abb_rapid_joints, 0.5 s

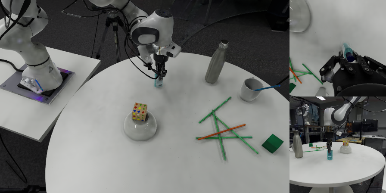R joints -4 28 23 -117 -16 142 -4, 569 190 77, 0 0 -100, -54 84 -1, 41. Camera 753 -544 800, -22 61 -76, 94 34 0
MoveAbsJ [-4.0,27.9,22.9,-116.7,-15.8,142.3,-3.5], vmax, fine, tool0;
g_MoveTo 40.5;

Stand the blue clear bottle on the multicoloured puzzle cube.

MoveAbsJ [-3.6,27.8,22.5,-117.0,-15.7,142.7,-3.5], vmax, fine, tool0;
g_MoveTo 0.5;
